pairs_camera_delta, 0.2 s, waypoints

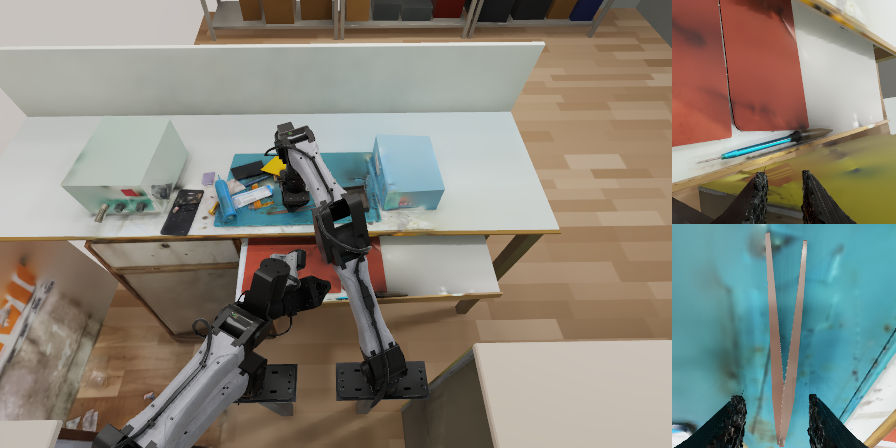R -126 -54 983, -21 53 82, 21 84 -49, 33. L -28 145 814, 65 -11 75, 70 -29 -65, 20. Camera 877, 0 -53 -85

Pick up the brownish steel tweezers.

R: position x=+5 y=+8 z=+10 rotation rx=-1.1 ry=+2.1 rz=-0.7 grip=+1 | L: position x=+0 y=+0 z=+0 grip=+1
